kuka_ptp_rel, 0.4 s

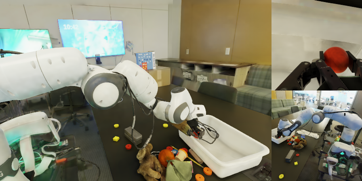R joints 0 80 5 -53 -19 159 16, 856 44 40, 43 -2 -90, 1 100 -2, 40. Camera 262 -432 552, 39 87 -30, 91 -42 -6

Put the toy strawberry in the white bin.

PTP_REL {A1 -0.01, A2 0.06, A3 0.02, A4 0.11, A5 0.01, A6 -0.07, A7 -0.03}
GRIP(0.0)
